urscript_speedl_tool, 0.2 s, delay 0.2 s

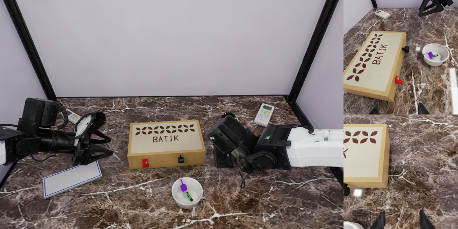R 152 525 450, -5 70 72, 100 1 6, 38. L -185 487 438, 82 49 31, 30 9 -95, 45. Camera 663, -1 65 76, 100 1 0

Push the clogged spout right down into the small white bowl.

speedl(in_tool([0.000, 0.000, 0.000, 0.00, 0.00, 0.00]), a=5) # right
rq_move(153) # right
speedl(in_tool([-0.014, -0.007, 0.002, -0.01, -0.05, -0.04]), a=5) # left
rq_move(133) # left
